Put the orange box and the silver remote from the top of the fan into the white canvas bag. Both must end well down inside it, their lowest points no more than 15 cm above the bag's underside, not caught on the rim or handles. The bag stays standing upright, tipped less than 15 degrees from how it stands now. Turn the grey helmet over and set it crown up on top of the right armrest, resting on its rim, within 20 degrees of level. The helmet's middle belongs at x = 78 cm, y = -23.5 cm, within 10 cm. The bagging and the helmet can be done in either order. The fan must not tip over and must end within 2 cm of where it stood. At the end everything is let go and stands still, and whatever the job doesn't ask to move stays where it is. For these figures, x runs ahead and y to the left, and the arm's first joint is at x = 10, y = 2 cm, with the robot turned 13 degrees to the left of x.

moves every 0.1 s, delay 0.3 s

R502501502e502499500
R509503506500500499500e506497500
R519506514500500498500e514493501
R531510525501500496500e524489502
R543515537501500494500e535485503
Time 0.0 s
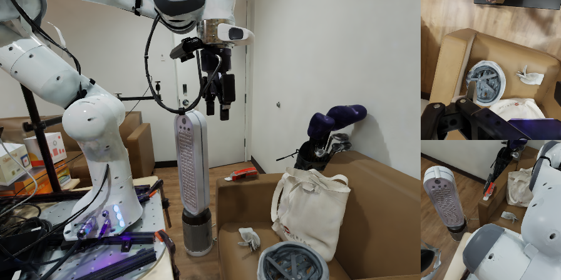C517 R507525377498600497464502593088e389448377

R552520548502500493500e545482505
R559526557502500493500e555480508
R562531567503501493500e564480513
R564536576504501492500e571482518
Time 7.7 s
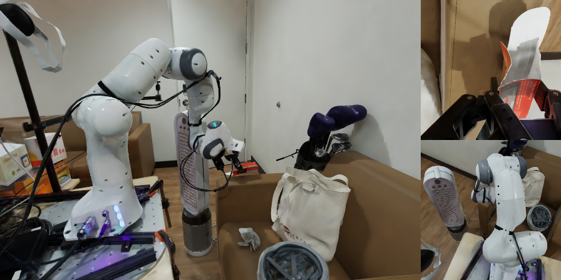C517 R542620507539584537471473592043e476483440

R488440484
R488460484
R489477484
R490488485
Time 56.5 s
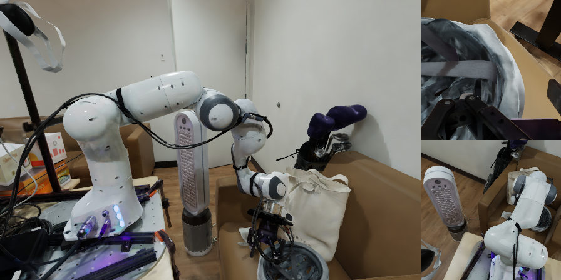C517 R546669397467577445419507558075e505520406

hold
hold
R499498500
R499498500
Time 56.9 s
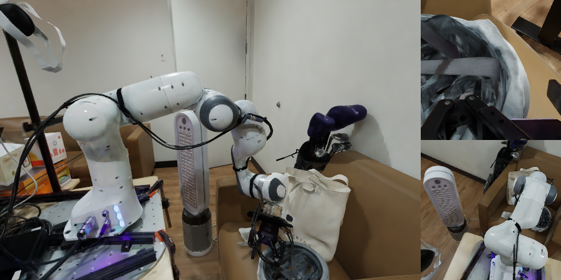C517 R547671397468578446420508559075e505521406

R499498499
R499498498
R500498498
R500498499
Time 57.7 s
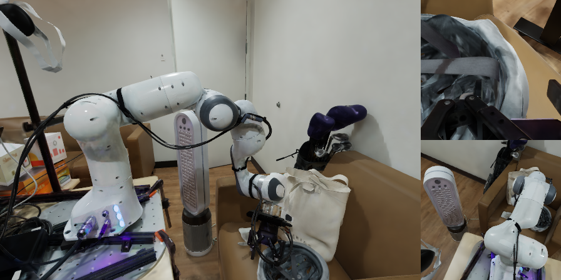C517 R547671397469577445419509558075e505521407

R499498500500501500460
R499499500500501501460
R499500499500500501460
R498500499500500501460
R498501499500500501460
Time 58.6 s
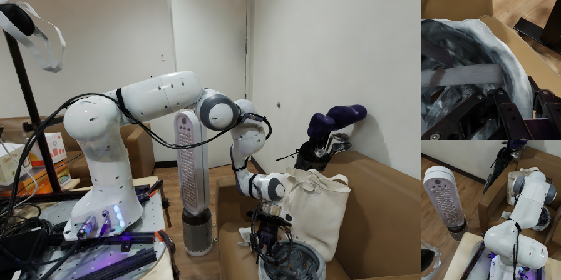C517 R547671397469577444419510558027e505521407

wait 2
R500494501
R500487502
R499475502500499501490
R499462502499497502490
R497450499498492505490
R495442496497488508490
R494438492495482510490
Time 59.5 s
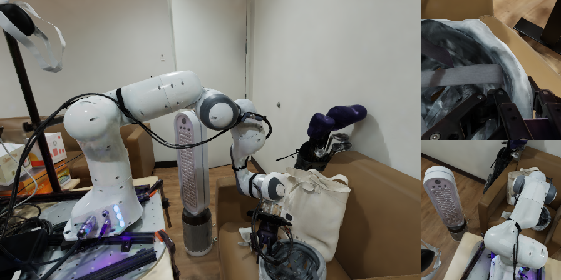C517 R547669397469577444419510558027e505519407

R493437488494479512490
R493436487493477514490
R494435487493476515490
R497434487492476515490
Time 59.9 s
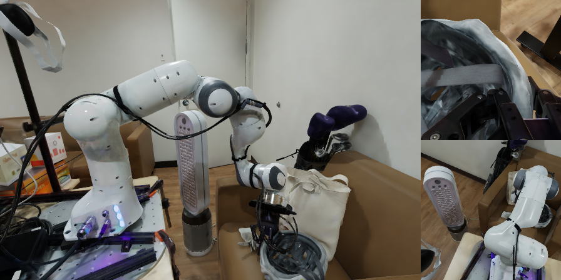C517 R547657395471574440412504548027e504510407

R499433487492476516490
R501433487492477516490
R503433487491477516490
R505434488491478517490
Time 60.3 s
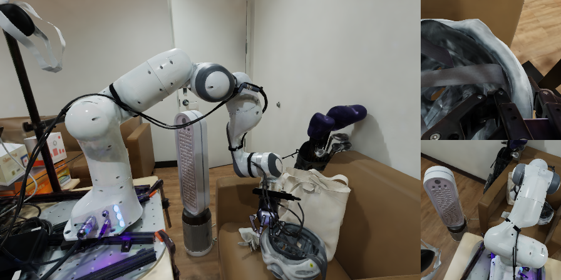C517 R547641391475566429404493527026e501499409

R507436489491478517490
R509438491490478518490
R510440492490479518490
R512442493489479518490
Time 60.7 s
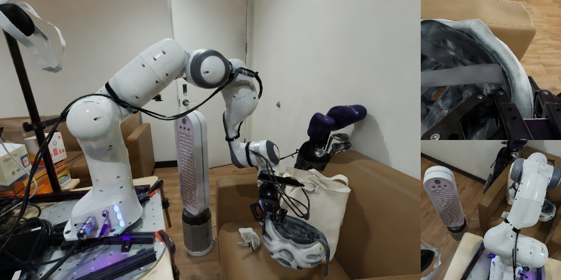C517 R548625387481556419403478507026e498490411

R514444494489480518490
R516445495489480518490
R517446495488481519490
R520446495488481519490
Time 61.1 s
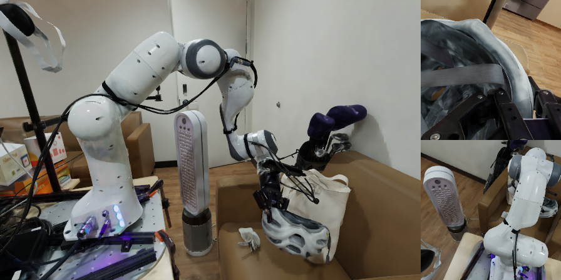C517 R552610384489545412409460491026e494484412

R521446495487482519490
R523447495486482519490
R524448495486483519490
R525452495485483520490
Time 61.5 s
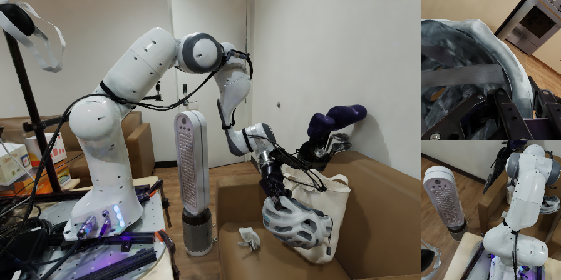C517 R557597382498534406421442480026e492480413

R526455496485484520490
R527460496484484520490
R528464496483485520490
R528469496482486520490
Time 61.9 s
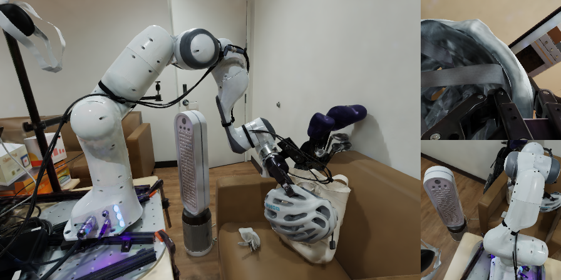C517 R565585379509523403437426477026e490478414

R529472497482486520490
R529477498481487520490
R530481499480487519490
R530485499479488519490
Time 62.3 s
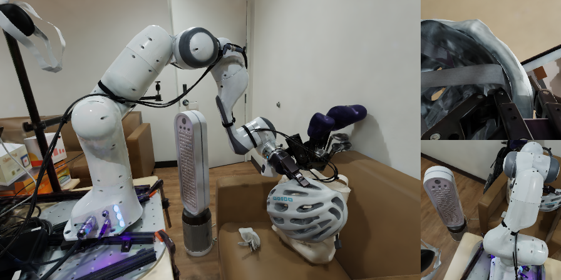C517 R573577377520511403457412481026e489477415

R530488500478488519490
R531491501477489519490
R531493501477490518490
R531497502476490518490
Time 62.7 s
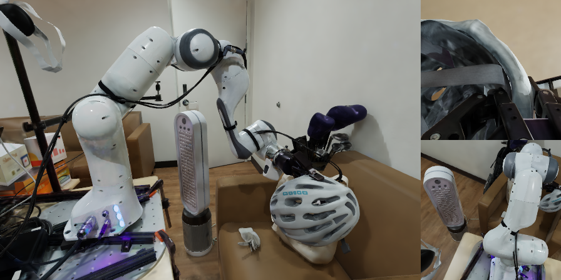C517 R581572375531500405476403492026e490479416

R532501503475491517490
R532505503475491517490
R531508504474492516490
R530510504473492515490
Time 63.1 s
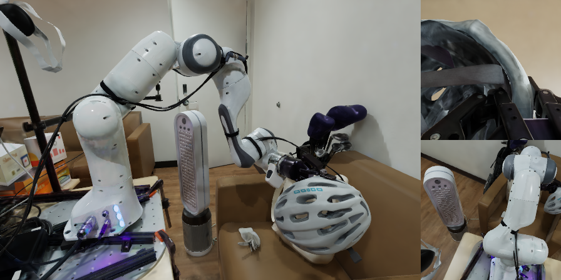C517 R588572373543489410494401510026e492483417

R529511504473492515490
R528513504472493514490
R527514504471493513490
R525516505471494512490
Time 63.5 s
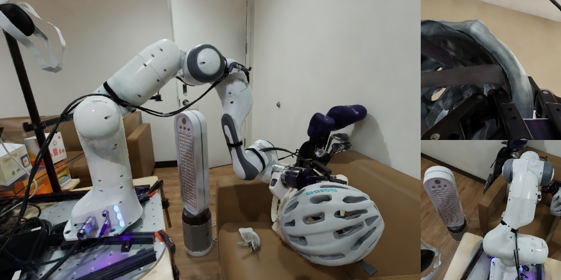C517 R595575372553478418509405531026e495491419

R524518506470494512490
R522521507469494511490
R521523507469494510490
R518526508468494509490
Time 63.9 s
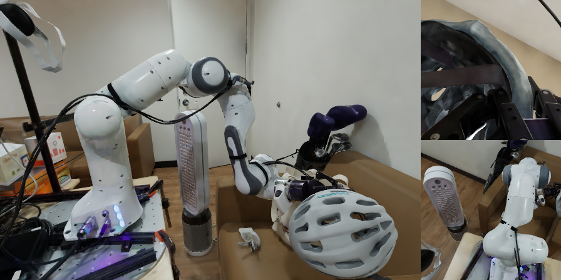C517 R601581370562468429519417553026e498500420

R517528508468494509490
R515529509468495508490
R513527509470495506490
R511520511475496504490
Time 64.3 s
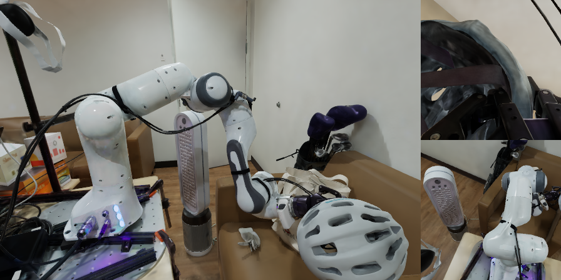C517 R605589369570460442524436573026e499513421

R510517511478496502490
R509513512480497502490
R508511512482497501490
R507509511483497501490
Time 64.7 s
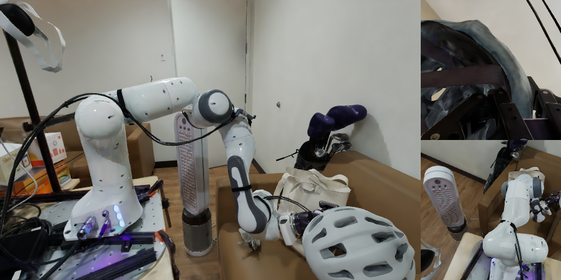C517 R606597367576453455525457587026e500526421

R506507511486497500490
R506506510487498500490
R505507510487498500490
R505507510487498500490
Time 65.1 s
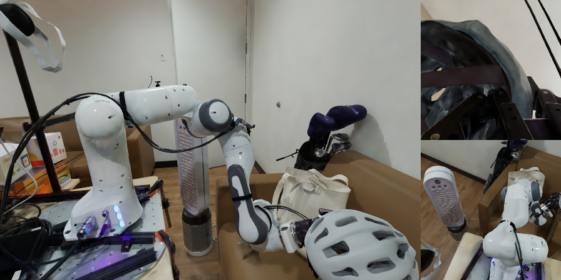C517 R607601368578450462524469592026e499533420

R504507510488498500490
R504504510490498500490
R504502510492498500490
R504499510494498499490
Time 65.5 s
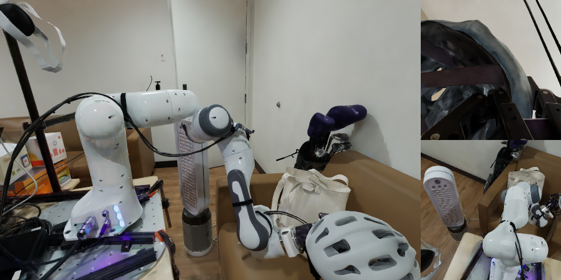C517 R607604368579448467524476594026e499538419

R504498509494499499490
R504498509495499499490
R503498509495499499490
R502499507496499499490
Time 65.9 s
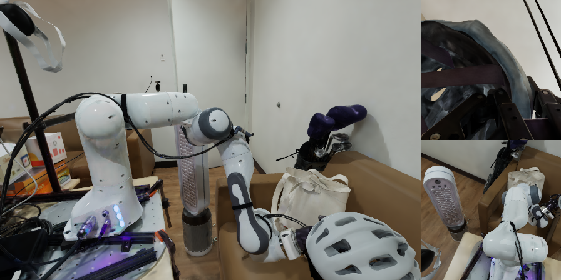C517 R608605368579448469523479595026e498540419

R501500505497499500490
R501501502
R500500500
hold
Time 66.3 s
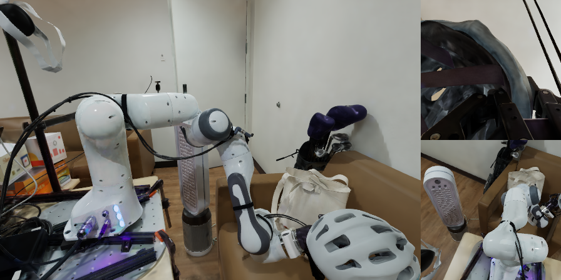C517 R608604370579446471522482596026e498541419

hold
hold
hold
R500506499
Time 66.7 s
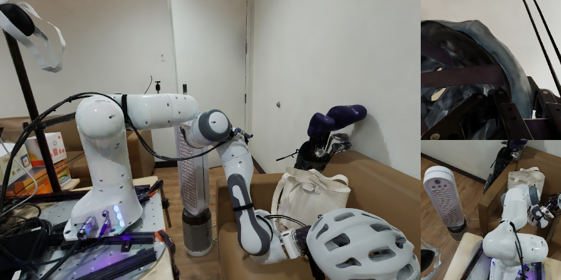C517 R608604370579446473522483596026e498542419

R500513498500501502490
R500522497500501504490
R501530495500502506490
R502526495501502505490
R503526493501502505490
R504525492502503505490
R505523491502503505490
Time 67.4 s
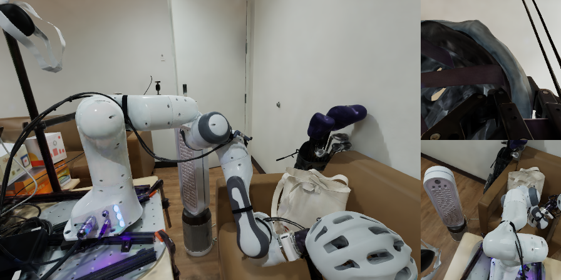C517 R608608371581447474522486596026e497544419

R505522491503503506490
R505520491503503506490e505500488
R504518491503503506490e505498488
R504516490503503505490
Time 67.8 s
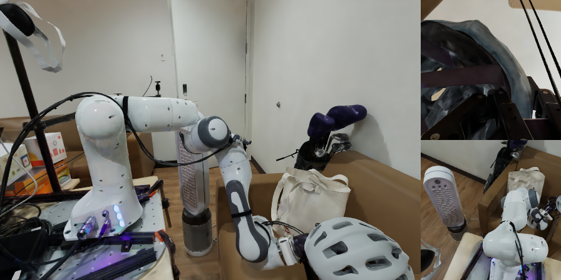C517 R608614370583450474523487597026e497547418

R503515489503504505490
R504515490504504505490
R503514492504503505490
R503513492504503504490
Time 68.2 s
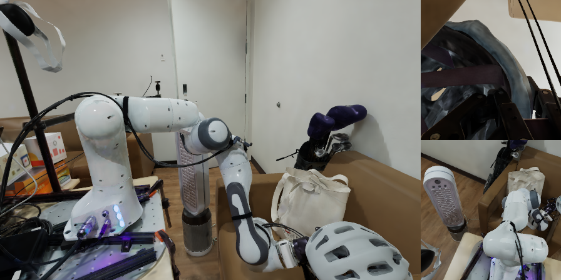C517 R608617370584453474523488597026e497548416

R502513492504503504490
R502513492505503504490
R502513492505503504490
R502513492505503504490
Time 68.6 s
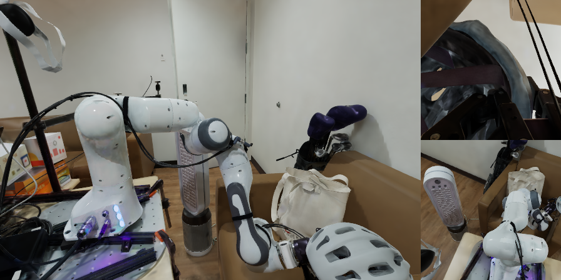C517 R608618369585454474524489597026e497548416

R502512492505503504490
R501511492505503503490
R499507492503502502490
R498505494502502502490
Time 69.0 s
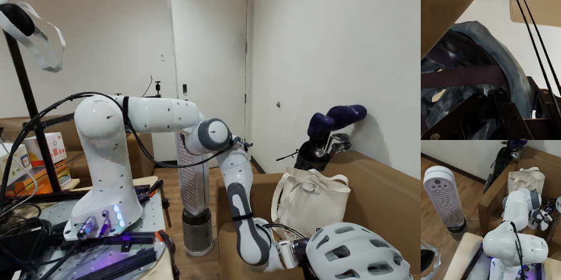C517 R609619369585455473524489596026e497548415

R498505495
R497504497
R497504497
R497504498
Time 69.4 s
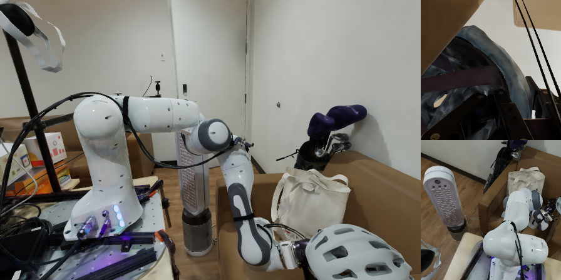C517 R610620368585457471526487596026e498547414

R497504498
R497504498
R497504498
R497504498
R497504498
R497504498
R497504498
R497504498501500501514
R497503498501500501507
R497503498501500501507
R497494502
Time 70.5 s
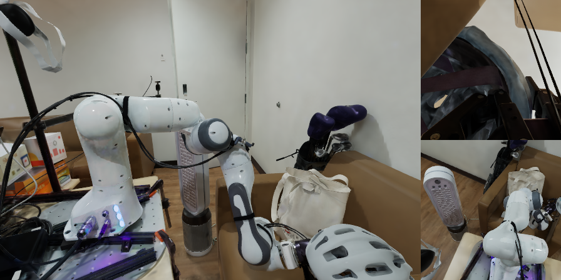C517 R610620368585457470527487596026e498547414

R500488505498498496500
R502487507498497496500
R502487507498497496500
R502489507498498497500
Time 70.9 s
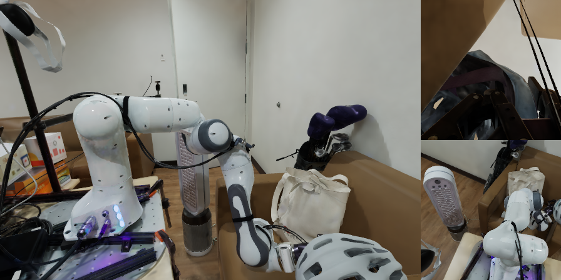C517 R608625366586461467529485594033e498547413

R501492507498498498500
R500496507
R499503504499499501500
R499509501500499504500
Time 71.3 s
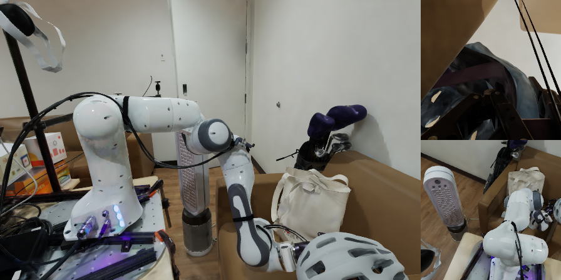C517 R609622366585459468528485595033e498547413

R499515497501500506500
R500520495502500508500
R501524493503500510500
R501526491504501512500
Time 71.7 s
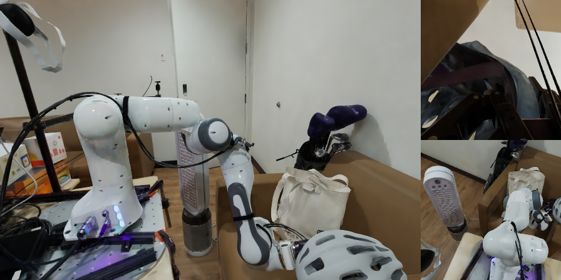C517 R609621368586458470527486595033e498547414

R501527490505501513500
R501526489505501513500
R499525489505501513500
R496524489504502513500
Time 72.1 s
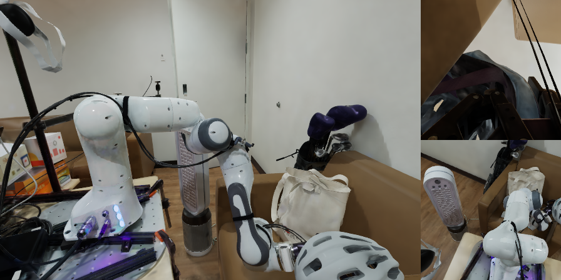C517 R609627368589465470527487595033e498547414

R493523489504502513500
R491522490503502512500
R486518491503502510500
R482514492503502508500
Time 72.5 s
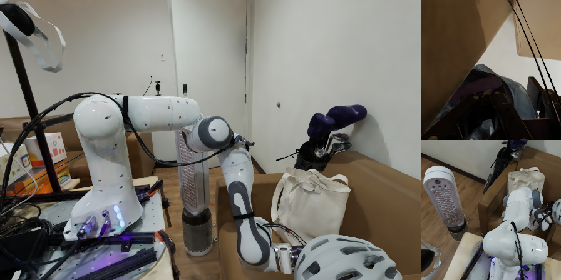C517 R608632367592474470528487595033e498545415

R478512493503502507500
R476510494503502506500
R477514495503502507500
R479517495502502507500e498495508
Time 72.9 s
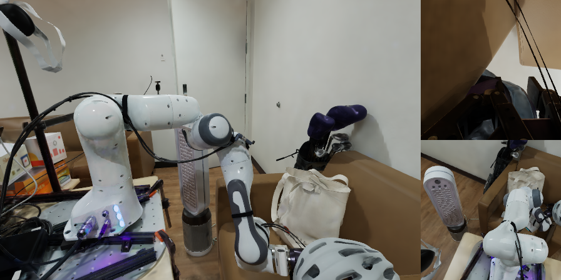C517 R605636365593480469529488595033e499543416

R483522496502502508500e498499505
R487525496502503508500
R491525496502503507500
R493523496502503506500
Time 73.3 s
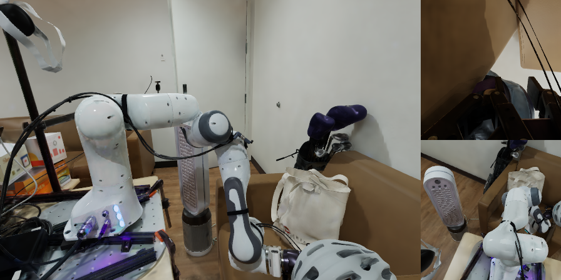C517 R600638365594484469529488595033e498541418

R495520496501502505500
R495520496501502505500
R495521496501502505500
R495523497500502505500
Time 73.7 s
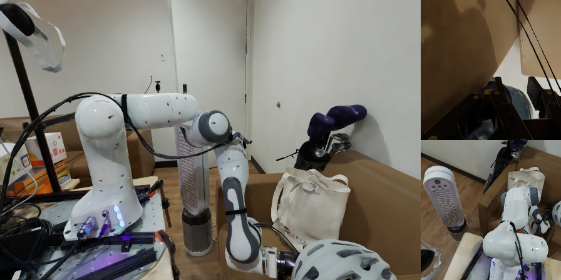C517 R598642365594489469530489595033e498541419

R495524498500502506500
R496523498500502505500
R497521498500502505500
R499518498500501504500
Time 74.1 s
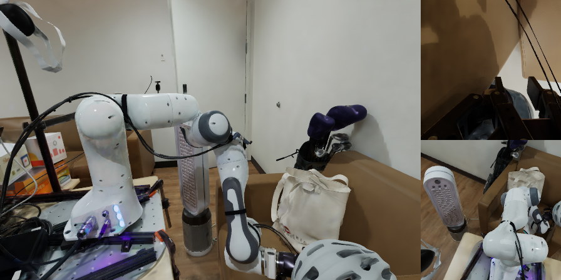C517 R597644365594491468531489595033e498542419

R500517498500501504500
R500516498499501503500
R500516498499501503500
R500513498
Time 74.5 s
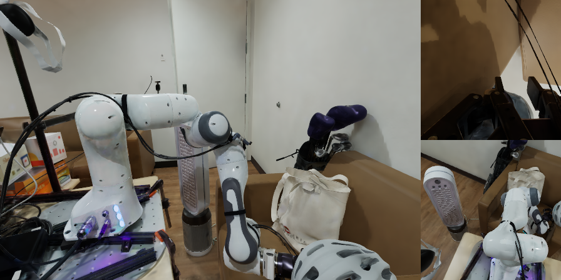C517 R596645365594492468531489594033e498542419

R501510498
R502506497
R502502496
R501500496
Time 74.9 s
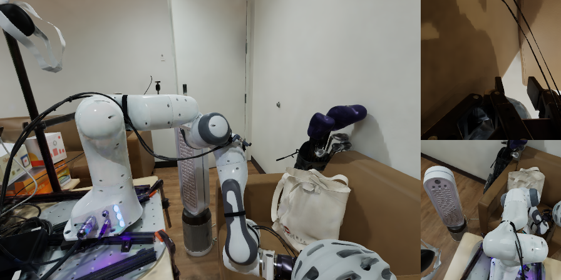C517 R596648365595494468531490594033e497543419

R500499498
hold
hold
hold
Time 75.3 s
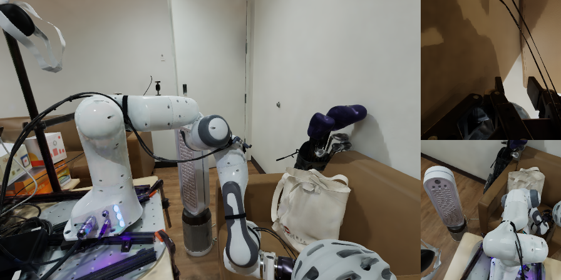C517 R596649364594494468532491594033e497545418

hold
R500498500
R500498500
R500498500
R500498500
R500498500
R497498511501500501522
R495499523501500501522
R490498535501500502519
R487496541500500502510
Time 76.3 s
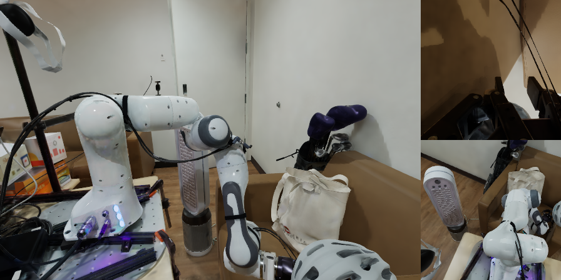C517 R596650364594495467532490594035e497545418

R485494539
R485492529500502501500
R486490521e490488526
R487490515e490490524
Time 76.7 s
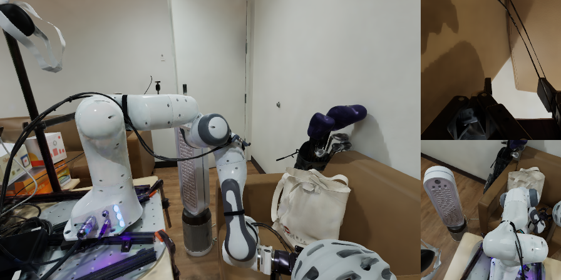C517 R596651374595497468531490594055e497543420

R488491512
R489492510499501501500
R491492507
R492492505
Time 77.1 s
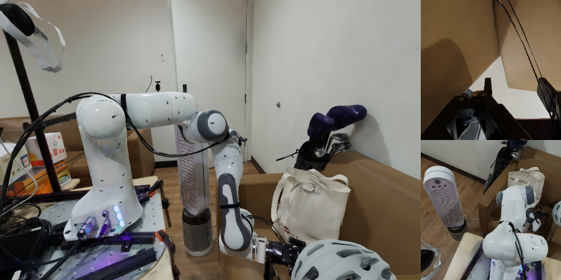C517 R593650382595497468532489594055e495541425

R492492504e491493518
R492493505e490494519
R493493505
R494493503
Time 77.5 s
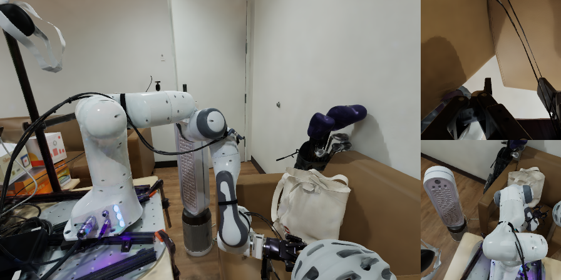C517 R592649385595497468532490594055e494540428

R496494499
R497494496
R497494495
R497494495
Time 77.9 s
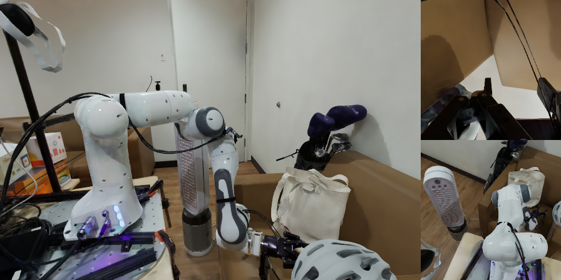C517 R590649387595498468532490594055e492539431

R497495498
R498496500
R498498501
hold
